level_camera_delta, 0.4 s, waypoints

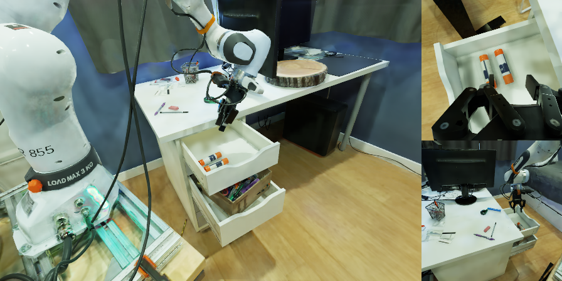R 0 411 694, -47 86 -20, -21 10 97, 53. Camera 432, -5 57 82, 100 9 0

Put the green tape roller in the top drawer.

R478454590501536477507
